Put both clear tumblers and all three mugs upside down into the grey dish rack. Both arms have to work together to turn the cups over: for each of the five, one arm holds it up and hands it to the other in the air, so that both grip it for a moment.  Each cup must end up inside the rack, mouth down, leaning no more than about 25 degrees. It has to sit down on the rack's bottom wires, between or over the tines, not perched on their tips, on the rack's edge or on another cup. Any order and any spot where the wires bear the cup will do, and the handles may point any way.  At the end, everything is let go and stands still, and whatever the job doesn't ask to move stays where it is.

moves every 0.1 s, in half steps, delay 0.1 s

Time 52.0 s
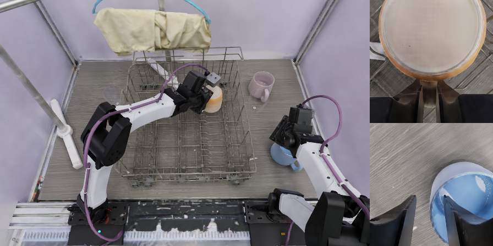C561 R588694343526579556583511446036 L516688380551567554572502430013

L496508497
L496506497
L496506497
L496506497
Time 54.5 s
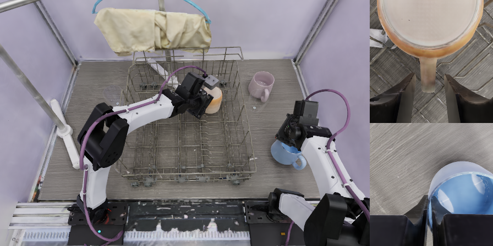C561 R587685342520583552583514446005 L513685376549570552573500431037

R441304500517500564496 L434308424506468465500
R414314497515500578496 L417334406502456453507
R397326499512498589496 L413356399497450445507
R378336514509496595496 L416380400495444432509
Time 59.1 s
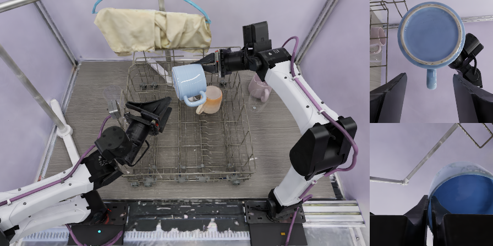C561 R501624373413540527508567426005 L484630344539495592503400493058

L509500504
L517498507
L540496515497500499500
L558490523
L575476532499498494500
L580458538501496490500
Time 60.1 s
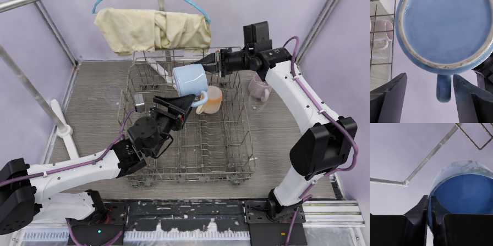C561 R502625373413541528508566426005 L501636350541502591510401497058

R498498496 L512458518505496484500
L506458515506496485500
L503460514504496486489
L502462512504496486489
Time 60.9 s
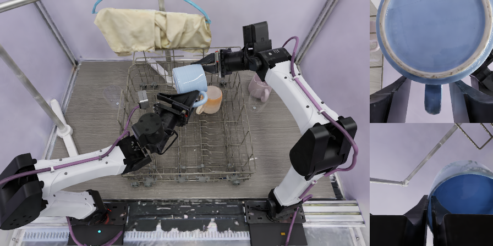C561 R501625373413541527508566426005 L504632352540498592506400496048

L499494503501498497460
L501500502500500500460
L499502503498500501463
R498502496 L494498506500498500485
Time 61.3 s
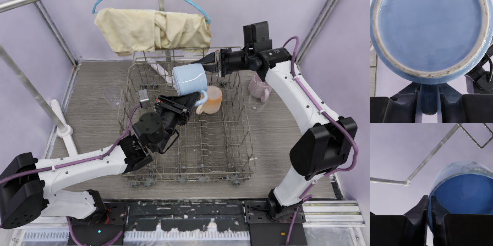C561 R502624373413541527507566425005 L505631352541497591504400495015

R498502496 L496498505500498500485
R498502496 L496498505500498500485
L496498505
L496498505
L496498505
L495498503
L495498503
L495498503
L496498502
L496498502
L496498502
L496498502
L496498502
L496498502
L496498502
R499502498499500498533 L496498502
R499502498499500498533 L496498502
R500502500497500499529 L498496501
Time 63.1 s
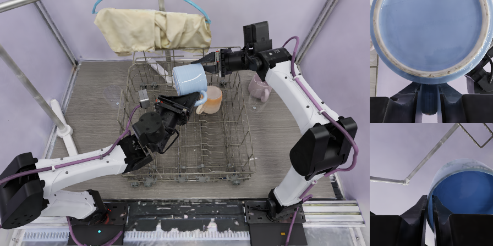C561 R501624372412540526508567426022 L504632353539499592505400497015

R506508511496506497500 L509486488504504495490
R505508513496506497500 L515486482504508495490
R505508513496506497500 L515486485504508495490
R505506513497506499500 L513486486504506495490
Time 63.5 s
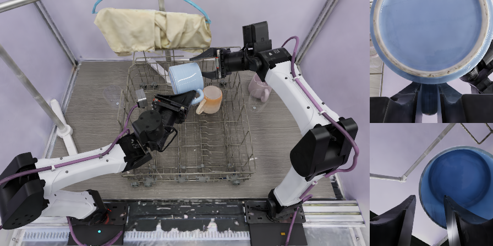C561 R501624371412540525509567426037 L502632354536500593506400497015

R514508517497506499500 L511486487504506495490
R524506519497506499500 L510486490504506495490
R550508525499506498500 L506486494504504495490
R571508530 L502486499
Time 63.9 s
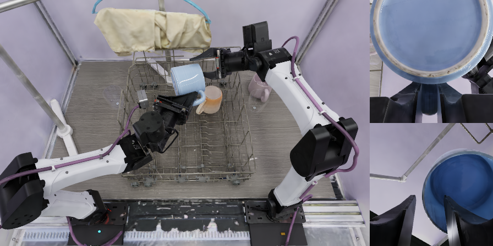C561 R501624371412540525509566426037 L503632353538500593506400497015

R599520530506508490500 L511488492502504504490
R612530526512508484500 L521492484501506511490
R617568509522508465500 L543498463502510533490
R620594494531510449500 L559504445501514552490
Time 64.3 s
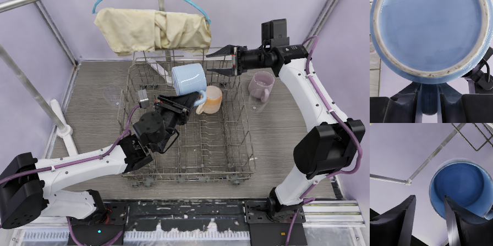C561 R516625375414542531507568427037 L505631352539499592507400496015

R625622487540510428500 L564516433504518578490
R632644487542512411500 L559536429507522596490
R645646512541508396500 L539562442510522611490
R659650532536506387500 L523584454513522620490
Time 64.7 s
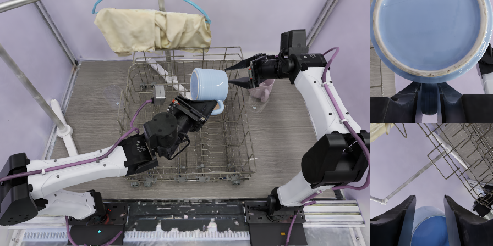C561 R533638373430557544524576439037 L517626340552506585531406487015

R671638559526500381505 L505602472517526623490
R681632572515498378505 L498608483518532625490
R684618591503494380505 L487612500518540620490
R688602607497492381500 L483612514517546618490
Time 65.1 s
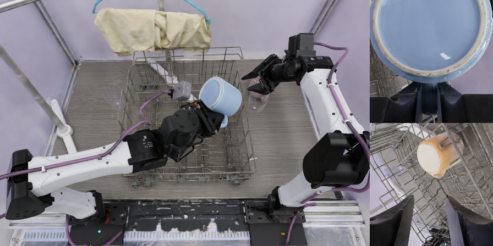C561 R553653379464576554559564451042 L522634335556525579570434472015

R686586615491490387500 L471620539513552611490
R685580613484490391500 L460624565511556608490
R666574601478492401500 L453622576507556592490
R652574583475494409500 L453614576503556580490
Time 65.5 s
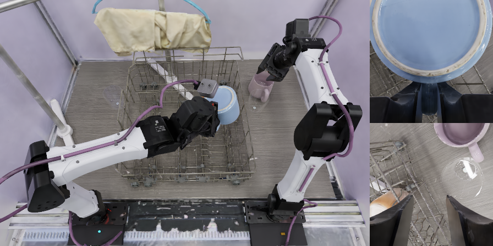C561 R575663399499584554585530456043 L521648341555548568583476450015

R621566550474496428500 L460586552499548557490
R597554527478498443500 L471558534497538540490
R570536507483502461500 L483526514498526522490
R553524501487504473500 L490506503500516512490
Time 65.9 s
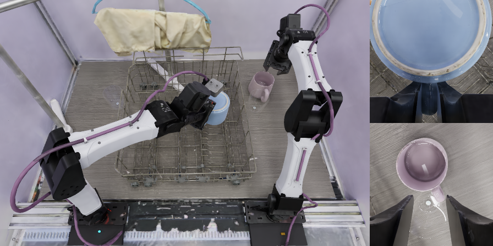C561 R588671408521585549591501459043 L515663351552564557575499433015

R541518500491504480500 L493498499498508505490
R535520501491506484500 L493498499
R531528499491506487500 L491498500
R531528499491506487500 L491498500
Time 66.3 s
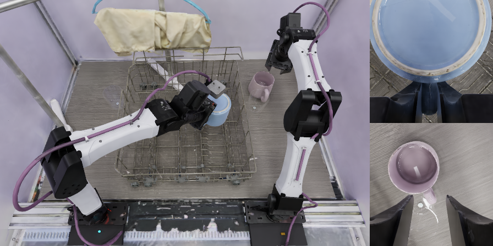C561 R590670409525584548591496460043 L515663351554565554570501429015

R527526499492506489500 L489500501
R522518499493504492500 L491504500
R515502499499504494500 L492504502
R509492500 L495504503
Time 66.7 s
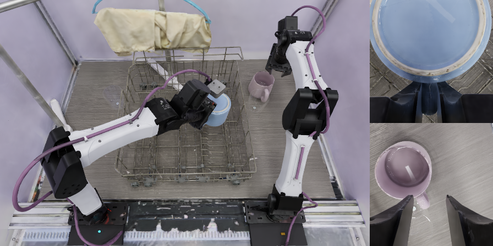C561 R593674408530585544590490458043 L515663351554566553570501429015

R503490501 L497502504
R498492501
R496492502
R496492502
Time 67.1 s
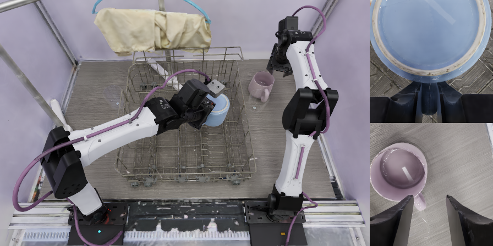C561 R594674408532584543590488457043 L514663351553566553570501429015

R496492502
R496492502
R496492502
R496492502
R496494500
R496494500
R497494499
R496496497
R498496496
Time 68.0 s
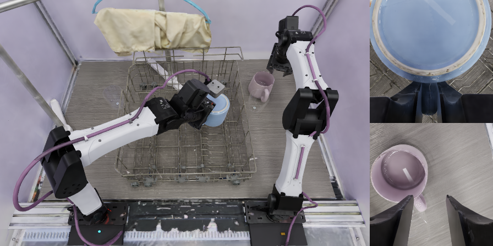C561 R594674409532584544590488457043 L514663351553566553570501429015

hold
hold
R497506499
R497506499
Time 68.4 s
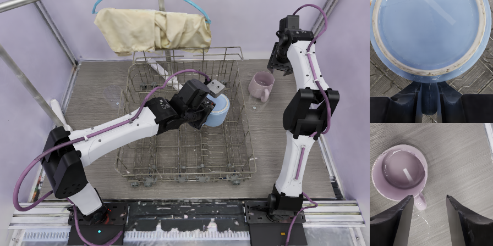C561 R594673408532584545590489457043 L514663351553566553571501429015

R497504499
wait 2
R502510504 L500504500
R503516505 L498512501503500501490
R507536512 L498536501505500502490
R509554520498500501500 L495560503506500503490
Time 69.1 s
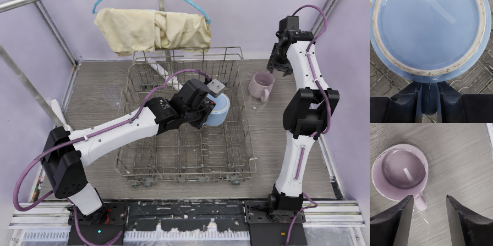C561 R594674408531584544590489458043 L515662351553565554571500429015

R512572526 L491594500505500504490
R516584530 L485616497502498508490
R515602524 L487612498502500508490
R514612517494500501500 L491600500503500505490
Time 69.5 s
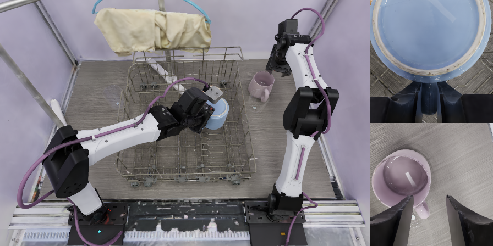C561 R595678411531583546590490457043 L515673352554565554571501429015

R509606513494498501493 L493574504
R508592514496498500493 L494554501
R508572514497498499494 L494538501
R508562511 L492532498
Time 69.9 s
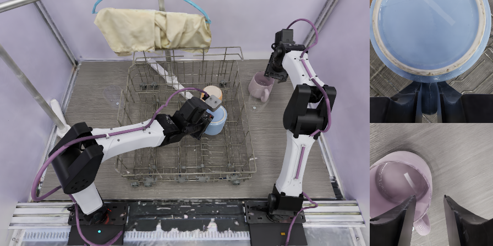C561 R595688411530584545590491457037 L515682352554565554571501429015

R507554508 L488530495501500506490
R507550505493498499500 L483532493500500509490
R508546502491498500500 L482534492499500510490
R507546501491500500500 L481532490499500510490
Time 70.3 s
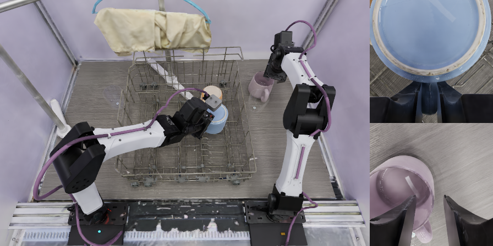C561 R595689413530583547590491457036 L516682353555563556571500430015

R506546499491500500500 L481532490500500509490
R507544501491500500500 L482528492500500509490
R506538499493500499500 L485520494499500507490
R504524500 L493506499
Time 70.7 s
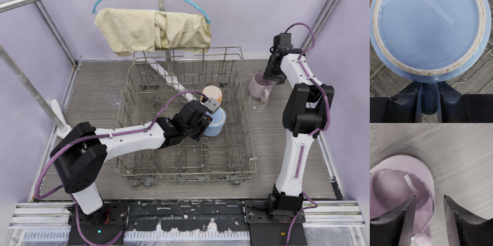C561 R596694412530584545590490457036 L514686352553565555571502430015

R502502504
R500488504
R500488504
R499488503
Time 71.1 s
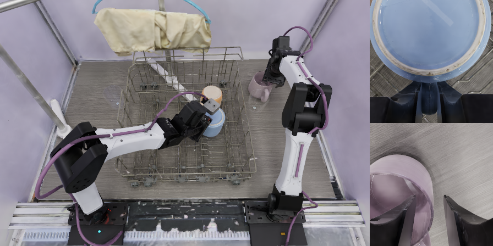C561 R596697412530585543590490458036 L514687352552565555571503430015

R499490503
R499490503
R499490503
R501490502
R501490502
R501490502
R501490502502500499464 L500500500500500500523
R501490502502500499464 L500498500500500500523
R501490502502500499476 L499500498500500500522
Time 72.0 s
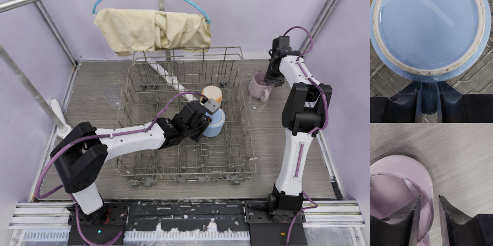C561 R596697412530585543590489458015 L514686352553564556571503430025

R498492501501500502495 L494506494
R498492501501500502495 L493508492
R498492501501500502495 L493508492496500505500
R498492501 L493508492
R503492505 L492500489
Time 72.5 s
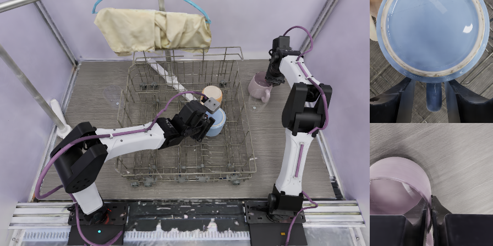C561 R597697412531585543590489458006 L514685353553563557571503430037

R508490510 L486494487
R519484517 L480466479
R530480525 L474438473
R535462522 L455408463495494491500
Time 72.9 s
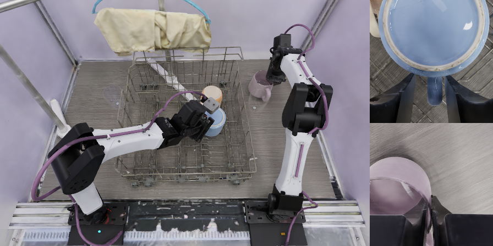C561 R597694412530585543590489458006 L513685352552564556571503430037

R534454513 L439390456492488481500
R521432493 L412396443484474463505
R507414480494498501495 L388422433475464450505
R500406463495498507495 L378472430461458437507
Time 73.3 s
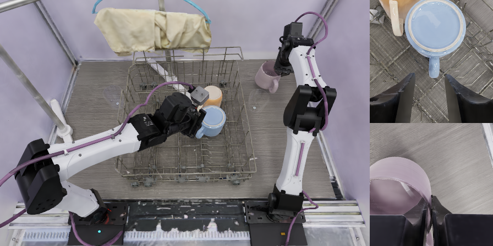C561 R602681415531583546590490457006 L505661346558553561575494434040

R499406453496498514495 L386498437453454426500
R503412430498500526495 L418504454451458415506
R507402412502502538495 L446492468455460404500
R495380398513504552495 L477468495457466396507
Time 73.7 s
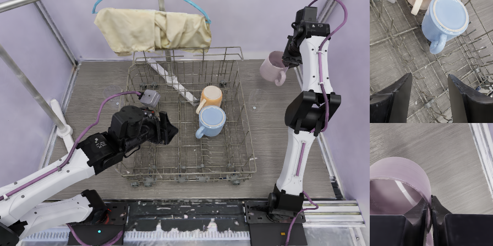C561 R603666410526585547590496457006 L484655338559541570580458457047

R476344393526506561495 L492452511459470391505
R438328399538506570495 L504426537463478386507
R402332408544504576495 L511410553466484384500
R363364429541498584495 L512398564473492392506
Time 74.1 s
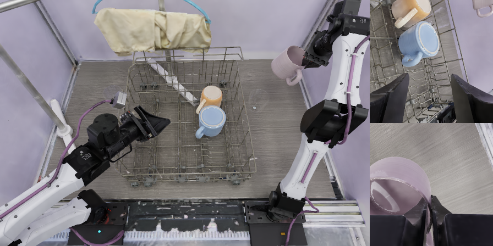C561 R605646393510584554585521452006 L479647341560521577554418480054

R336392450538494591495 L513398570478498401500
R317424481535490593495 L515422556483506423500
R308438502533488594495 L513432541488510440500
R296456515527482592495 L515444519496512459500
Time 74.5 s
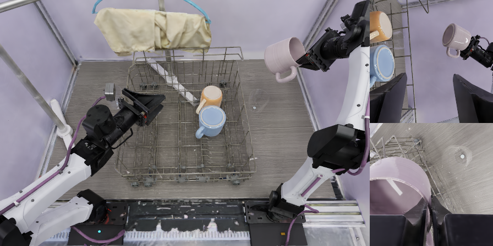C561 R588631381487575564573551455006 L478638352558505581519402492059

R291462518524478590495 L513454507500510475500
R295474516519478585495 L514472501501510486500
R298482510515478581495 L512488500500508491500
R305492497509476575495 L511496503499508494500
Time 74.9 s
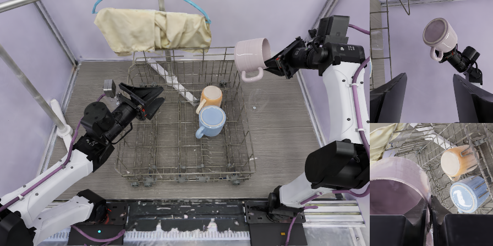C561 R555633379455561565550578462006 L479631354560496580503400493059

R311492487507476571495 L511498503498506496500
R318494472502474567495 L509502504
R323496460501474565495 L505500502
R342492449500474559495
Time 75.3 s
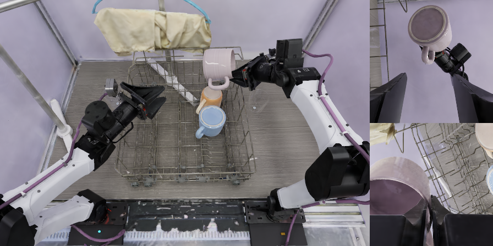C561 R527641375435550557531586460006 L480631354562496579501400494059

R359488442500476555495
R397472454504482545495
R426462465508486539495
R457452480513490532495
